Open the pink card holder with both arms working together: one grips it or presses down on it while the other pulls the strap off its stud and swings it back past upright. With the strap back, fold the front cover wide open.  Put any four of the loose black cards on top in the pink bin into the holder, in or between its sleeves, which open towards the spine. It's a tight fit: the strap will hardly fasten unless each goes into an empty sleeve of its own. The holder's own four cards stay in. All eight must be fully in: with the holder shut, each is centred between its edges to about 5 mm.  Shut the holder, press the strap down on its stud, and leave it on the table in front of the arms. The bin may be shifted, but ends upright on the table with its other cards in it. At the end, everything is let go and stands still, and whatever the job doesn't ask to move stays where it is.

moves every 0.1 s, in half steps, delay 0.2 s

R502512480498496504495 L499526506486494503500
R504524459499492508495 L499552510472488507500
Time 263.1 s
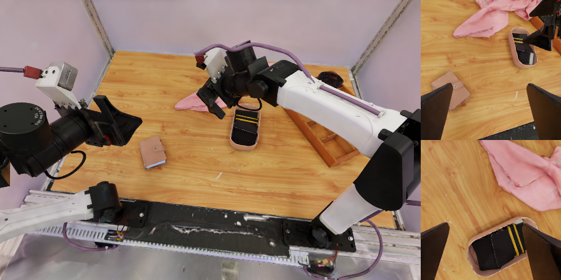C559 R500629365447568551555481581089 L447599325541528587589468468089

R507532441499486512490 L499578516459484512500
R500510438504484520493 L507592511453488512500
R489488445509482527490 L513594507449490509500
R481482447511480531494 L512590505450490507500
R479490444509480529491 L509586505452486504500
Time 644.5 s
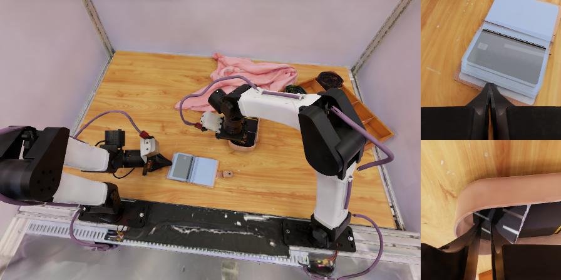C559 R522672351503599515519485597012 L462674330593532519519503402000

R495512492504504504500 L491518493491496507500
R495510492502504504500 L491518493491496507500
R495510492 L491518493491496507500
R495510490 L491518493491496507500
R495510492 L491518493491496507500
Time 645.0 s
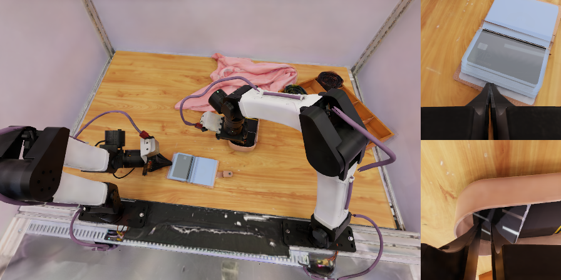C559 R522672351502599516519484597012 L462674330593532519519503402000

R495510492 L491518493491496507500
R495510492 L491518493491496507500
R495510492 L491518493491496507500
R495510492 L491518493491496507500
R495510492 L491518493491496507500
R497510494498502502508 L491518493491496507500
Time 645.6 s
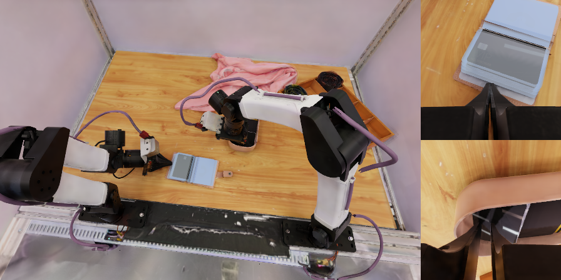C559 R522672351502599517520483596012 L462674330593532519519503402000

R502512498498502502508 L491518493491496507500
R502510502498500502514 L491518493491496507500
R503508506498500502509 L491518493491496507500
R501506508498500502515 L491518493491496507500
R501504508498500502511 L491518493491496507500
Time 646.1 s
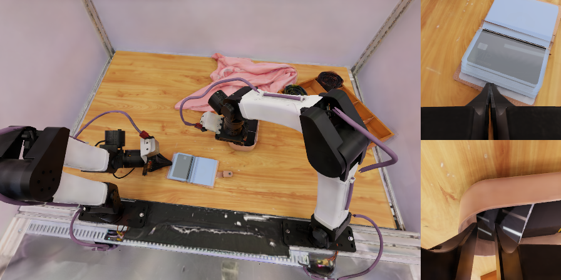C559 R522672351502598518521482596025 L462674330593532519519503402000

R501504510498500502515 L491518493491496507500
R501504508496498502509 L491518493491496507500
R501502510494498503513 L491518493491496507500
R501502510494498503509 L491518493491496507500
R501504510494498503513 L491518493491496507500
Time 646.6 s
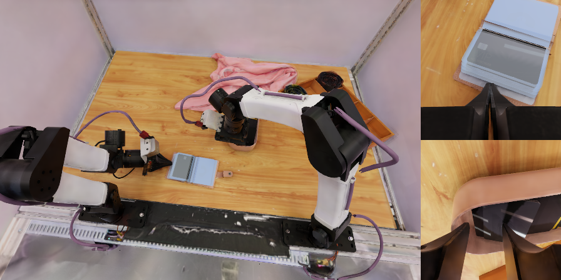C559 R522671353502598519522481596042 L462674330593532519519503402000

R501508508494496501508 L491518493491496507500
R501510508494496501510 L491518493493496507500
R501512506492496501506 L491518493491496507500
R501514506492496501505 L491518493491496507500
R500514502492496499500 L491518493491496507500
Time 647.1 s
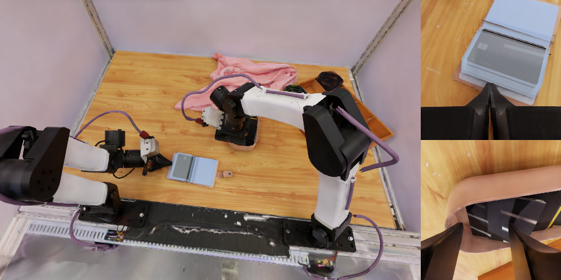C559 R523670354501598520522480595058 L462674330593532519519503402000

R500514502492496501500 L491518493491496507500
R500514502492496501500 L491518493491496507500
R500514502494496501500 L491518493491496507500
R500514502494496501500 L491518493491496507500
R500514500494496501500 L491518493491496507500
